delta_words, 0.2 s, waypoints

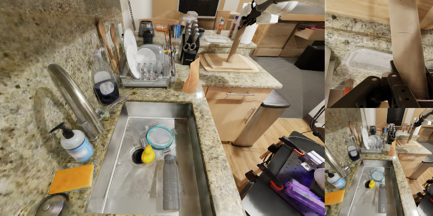R 559 206 1050, -16 77 62, -97 0 -25, 26. Camera 483, 1 69 73, 100 -2 0

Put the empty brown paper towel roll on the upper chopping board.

R right 1 down 5 tipaway 0 close 26
